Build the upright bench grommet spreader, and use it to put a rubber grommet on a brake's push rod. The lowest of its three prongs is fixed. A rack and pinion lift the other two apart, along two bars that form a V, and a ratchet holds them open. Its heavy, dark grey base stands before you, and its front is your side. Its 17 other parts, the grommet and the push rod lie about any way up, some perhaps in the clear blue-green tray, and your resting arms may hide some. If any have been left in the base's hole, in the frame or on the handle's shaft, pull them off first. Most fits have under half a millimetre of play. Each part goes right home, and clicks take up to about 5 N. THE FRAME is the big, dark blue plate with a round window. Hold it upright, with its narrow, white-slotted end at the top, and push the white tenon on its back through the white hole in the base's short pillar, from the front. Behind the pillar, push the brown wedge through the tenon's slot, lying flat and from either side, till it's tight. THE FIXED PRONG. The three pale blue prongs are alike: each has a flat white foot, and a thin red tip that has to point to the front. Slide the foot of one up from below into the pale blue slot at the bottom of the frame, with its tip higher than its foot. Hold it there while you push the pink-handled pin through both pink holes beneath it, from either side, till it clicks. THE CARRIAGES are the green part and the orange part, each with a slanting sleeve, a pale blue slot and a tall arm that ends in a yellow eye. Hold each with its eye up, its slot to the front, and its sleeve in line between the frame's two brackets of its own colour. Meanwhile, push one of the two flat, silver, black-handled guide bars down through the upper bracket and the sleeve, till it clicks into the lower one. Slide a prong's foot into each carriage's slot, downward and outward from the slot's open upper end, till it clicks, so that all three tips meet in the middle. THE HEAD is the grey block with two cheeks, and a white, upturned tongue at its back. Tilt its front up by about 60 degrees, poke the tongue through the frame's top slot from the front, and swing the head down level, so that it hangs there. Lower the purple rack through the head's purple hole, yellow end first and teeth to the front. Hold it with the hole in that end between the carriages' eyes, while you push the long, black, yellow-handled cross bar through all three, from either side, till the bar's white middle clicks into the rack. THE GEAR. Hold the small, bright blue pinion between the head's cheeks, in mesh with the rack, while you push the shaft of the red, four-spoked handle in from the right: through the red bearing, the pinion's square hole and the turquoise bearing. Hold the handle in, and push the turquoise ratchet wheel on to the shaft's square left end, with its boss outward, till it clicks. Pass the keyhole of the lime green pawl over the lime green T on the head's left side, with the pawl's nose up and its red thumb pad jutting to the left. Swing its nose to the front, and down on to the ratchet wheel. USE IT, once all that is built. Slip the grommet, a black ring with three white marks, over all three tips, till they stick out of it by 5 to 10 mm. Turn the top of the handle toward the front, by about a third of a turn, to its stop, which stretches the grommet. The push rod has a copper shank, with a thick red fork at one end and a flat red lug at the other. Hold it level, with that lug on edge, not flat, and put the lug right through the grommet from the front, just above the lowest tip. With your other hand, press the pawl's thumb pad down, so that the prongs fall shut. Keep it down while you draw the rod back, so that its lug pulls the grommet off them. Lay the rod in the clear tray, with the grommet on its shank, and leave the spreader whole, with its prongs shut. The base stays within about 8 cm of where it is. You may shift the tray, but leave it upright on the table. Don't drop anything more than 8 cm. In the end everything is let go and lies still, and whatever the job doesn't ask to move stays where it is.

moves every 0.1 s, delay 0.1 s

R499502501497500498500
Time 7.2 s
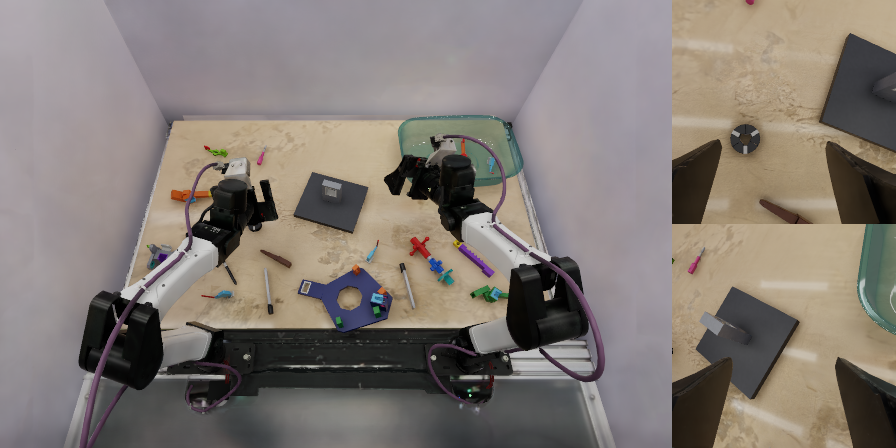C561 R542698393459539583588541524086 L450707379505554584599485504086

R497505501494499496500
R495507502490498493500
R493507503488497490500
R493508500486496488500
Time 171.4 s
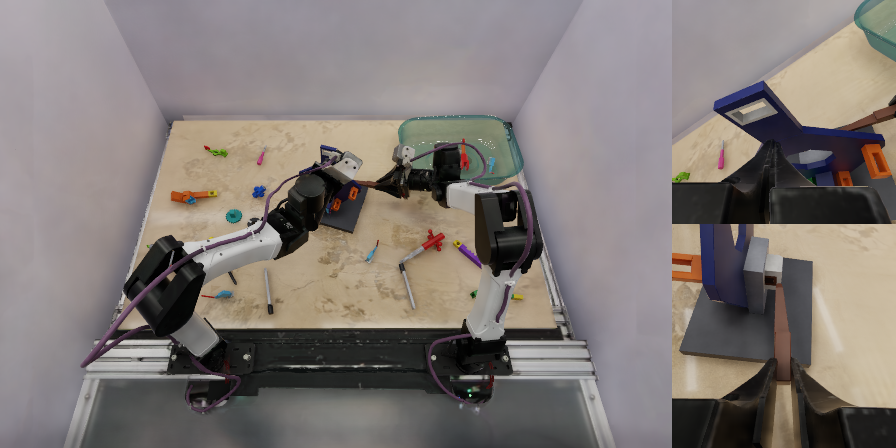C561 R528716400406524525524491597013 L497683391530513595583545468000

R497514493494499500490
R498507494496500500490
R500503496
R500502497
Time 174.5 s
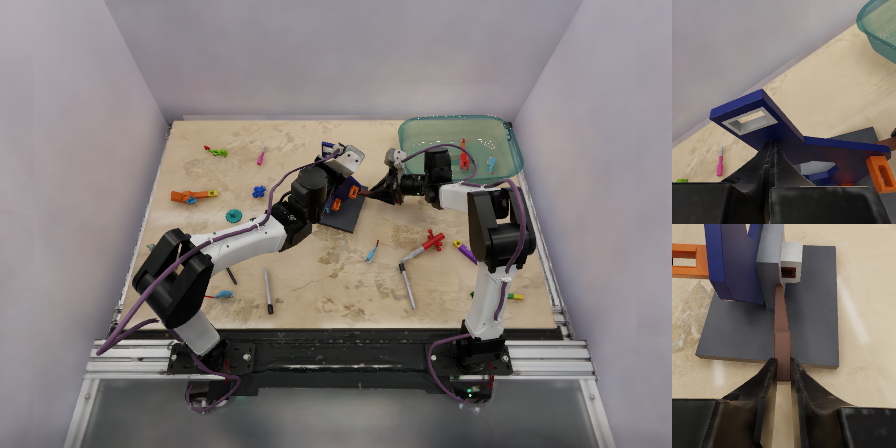C561 R524721397406528521523503597013 L498683396530513595583545467000

R505497507503501500490
R509497508502501500490
R510498509
R510498510501501500490
R510498509
R510497508
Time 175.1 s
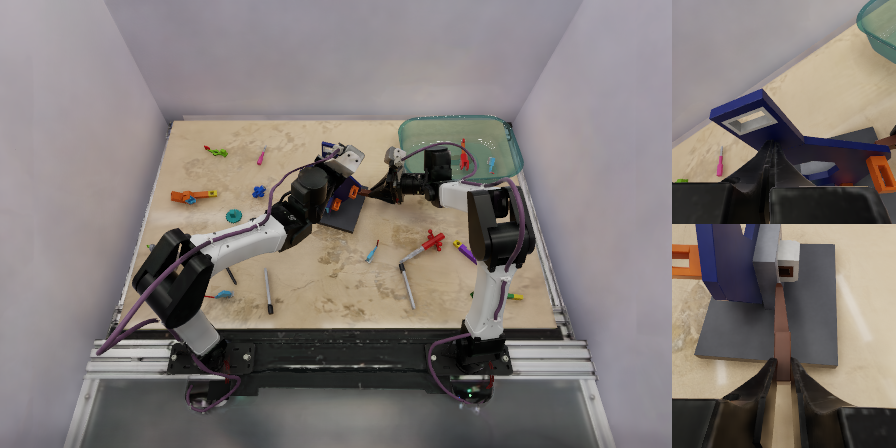C561 R524721398406528521523504597013 L498683396530513595583545467000

R510498504
R510500503
R508500502
R507500503
R502500501
R500500501
R499500501
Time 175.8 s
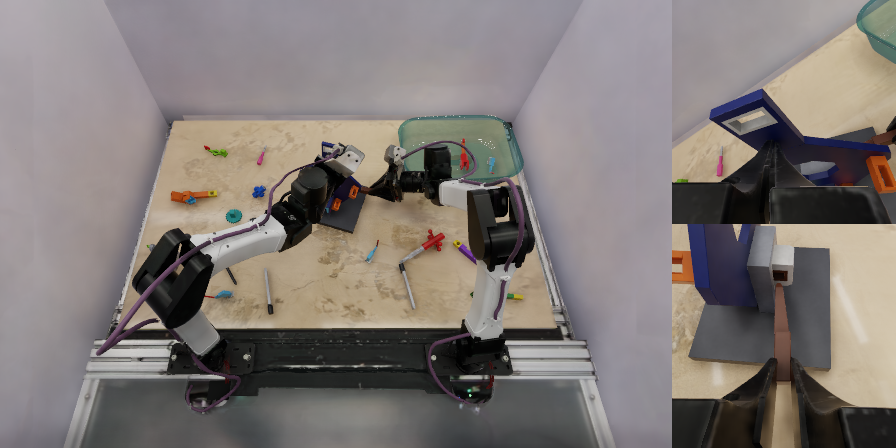C561 R524721399406528522523502597013 L498683396530513595583545467000

R498500501
R496499501
R495499501
R497499501
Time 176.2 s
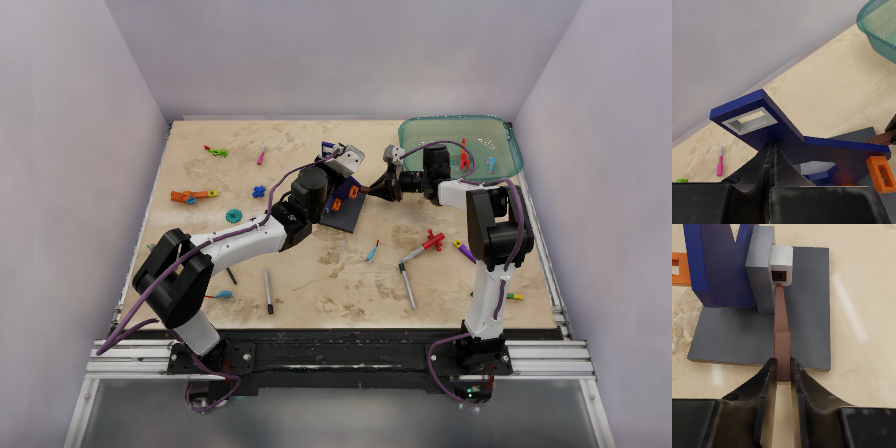C561 R523721399407529522524503597013 L498683396530513595583545467000

R499499501
R501498502
R501498501
R501498501
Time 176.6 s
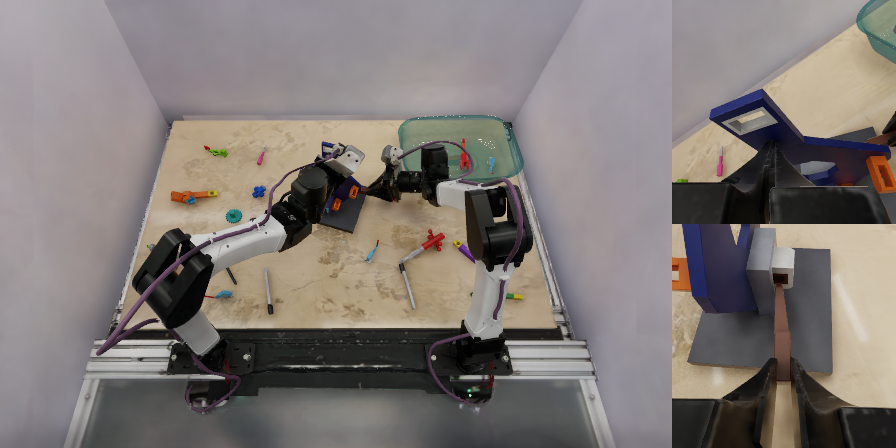C561 R523721399407529522524503597013 L498683396530513595583545467000

R501498501
hold
hold
hold
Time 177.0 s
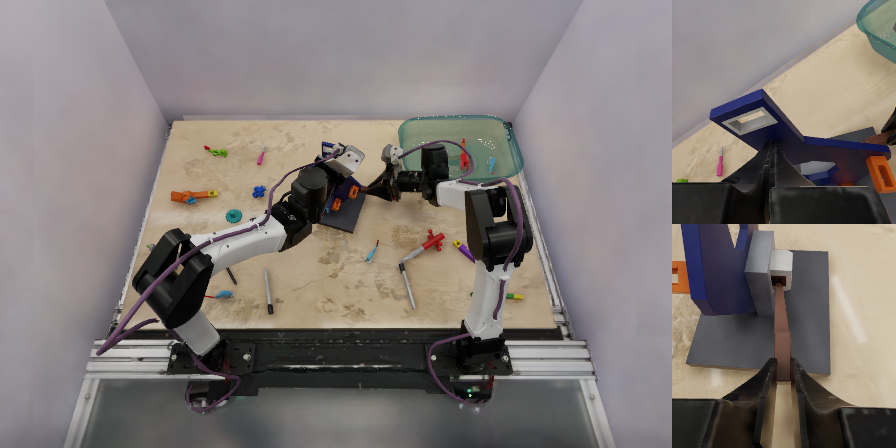C561 R523721400407528522524502597013 L498683396530513595583545467000

hold
R501501499
R501501498
R501502498
R501501498
R500501497
R500502496
R500501496
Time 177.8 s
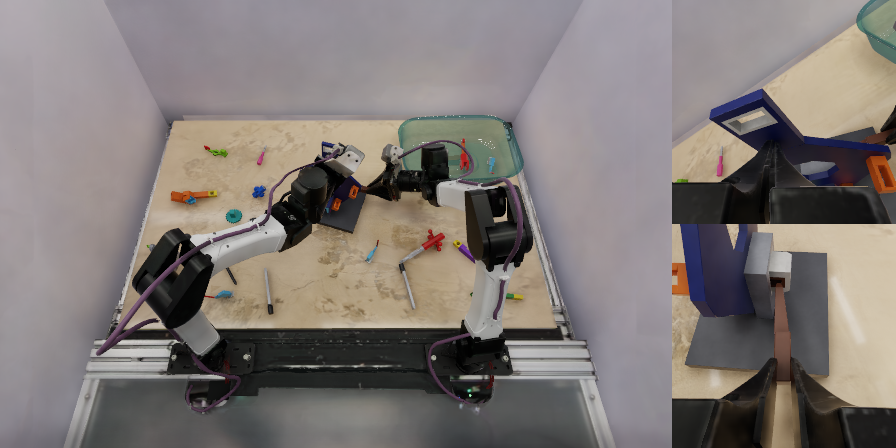C561 R522720400407528523524502597013 L498683396530513595583545467000

R500500498
R500498499
R500498500
R500498500
R500498499
R500498499
R500498499
R500498499
R500498500
R500498500
R500498500
R500498500
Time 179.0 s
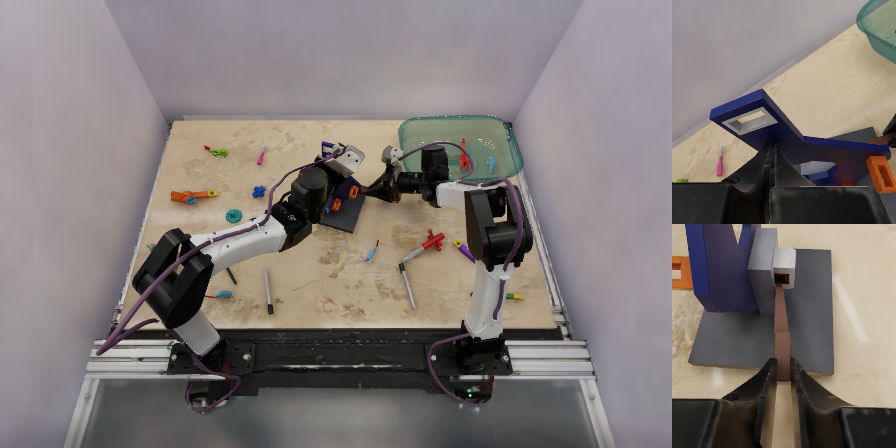C561 R522721399407528522524503597013 L498683396530513595583545467000

R500498500
R500498500
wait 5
R499497500
R499496500
R498496501
R497496501
R496496502
R495496502
R494496502
R492496503
R493496503
R494496503
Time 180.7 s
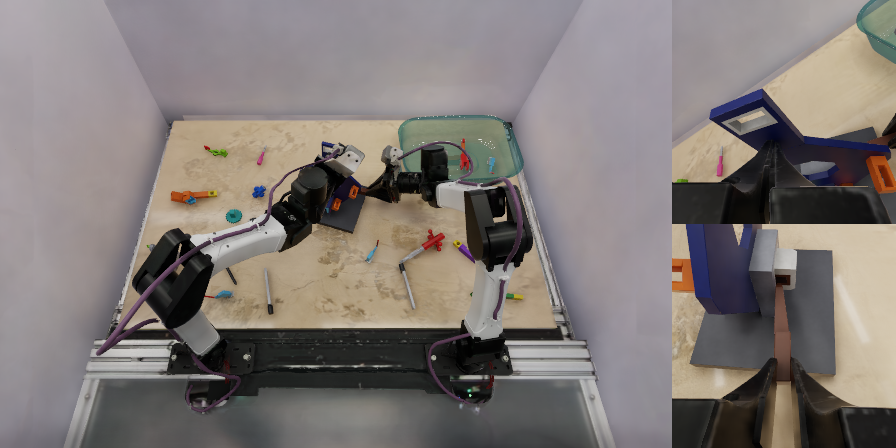C561 R522721399406528522524503597013 L498683396530513595583545467000

R495497503
R495497503
R495497503
R495497503
R496497503
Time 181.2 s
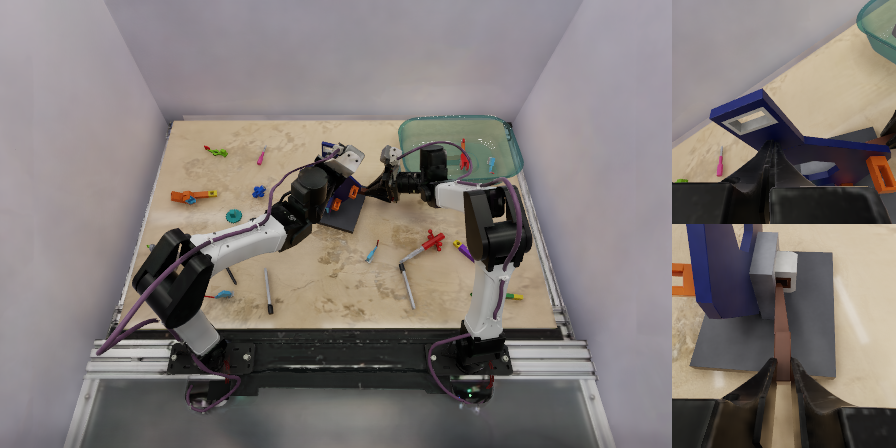C561 R521721399406528522524503597013 L498683396530513595583545467000

R498497503
R498497503
R498497503
R498498503
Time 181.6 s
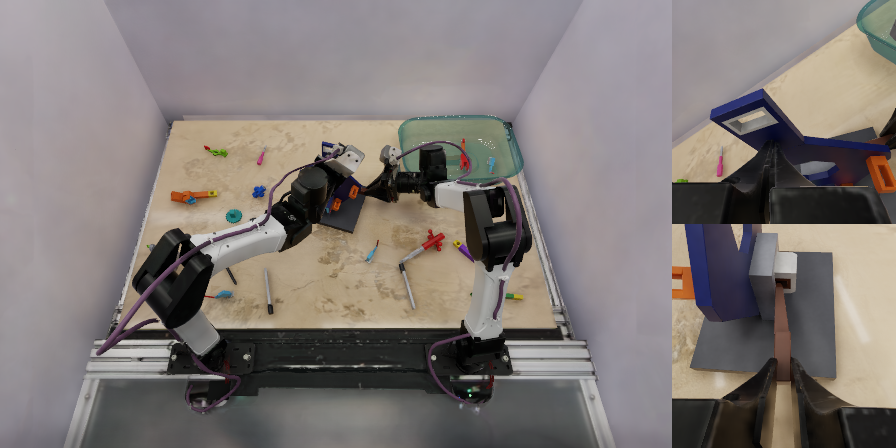C561 R521721399407528522524504597013 L498683396530513595583545467000

R498498503
R498498503
R498498503
R498498503
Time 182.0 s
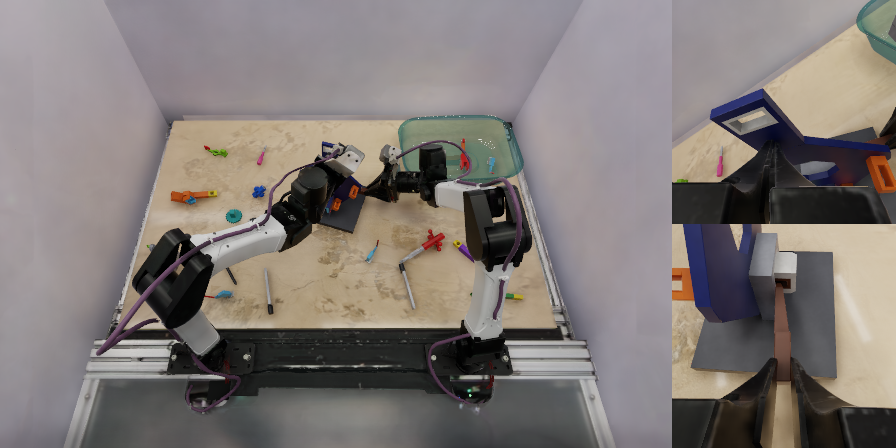C561 R521721399407528522524504597013 L498683396530513595583545467000

R498498503
R498498503
R498496504
R499495505
R499495505
R499496506503500500490
R499497506504500500490
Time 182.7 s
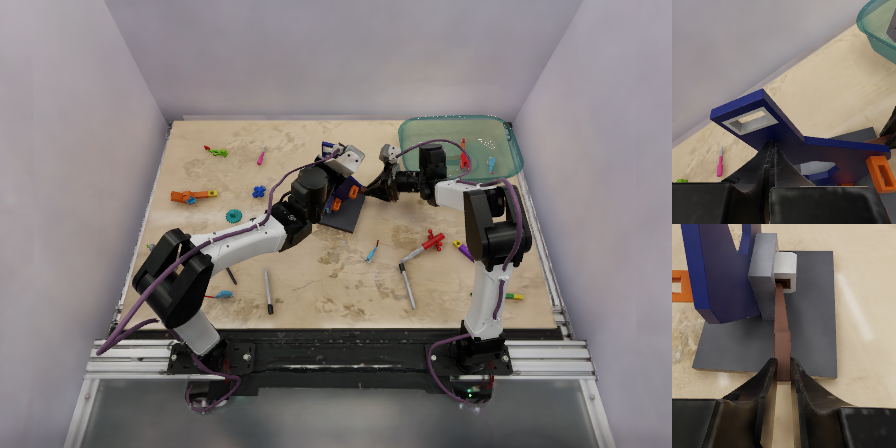C561 R521721399407529522524506597013 L498683396530513595583545467000

R500498505504500501490
R500497505504500501490
R499497504504500501490
R499497504504500501490
R499496504504500501490
R499496504505500501490
R499495505505500501490
R499496505505500501490
R499497505505500501490
R499497505505500500490
R499497505505500500490
R499497505505500501490
R499497505505500501490
R499497505505500501490
R499496505505500500490
R499497505505500500490
R499497505505500501490
R499497505505500501490
R499497505505500501490
R499497505505500500490
R499497505505500500490
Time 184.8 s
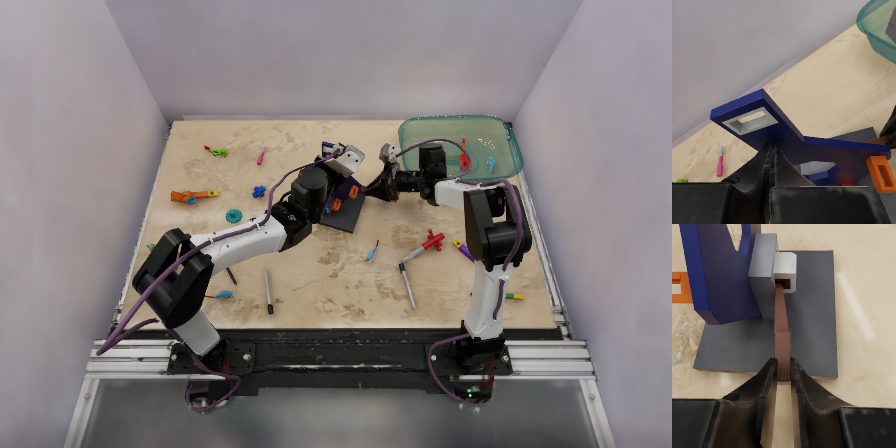C561 R521721399407529522524506597013 L498683396530513595583545467000

R499497505505500500490
R500495506505500501490
R500494507505500501490
R500495508505500500490
R501496509505500500490
R501497509505500500490
R501499508505500501490
R502502504504500501490
R504503501
